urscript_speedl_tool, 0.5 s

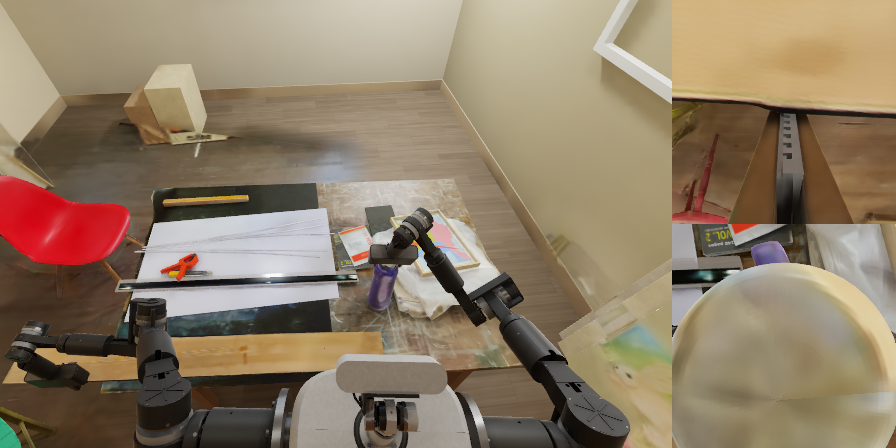R 186 959 652, 0 94 34, 100 0 -2, 79. L -867 1230 328, 0 100 -1, 100 0 8, 0. Camera 1237, 1 76 65, 100 -1 0

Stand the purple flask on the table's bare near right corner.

speedl(in_tool([0.000, 0.001, 0.001, 0.01, -0.01, -0.01]), a=5) # right
rq_move(187) # right
speedl(in_tool([0.000, 0.000, 0.000, 0.00, 0.00, 0.00]), a=5) # left
rq_move(255) # left
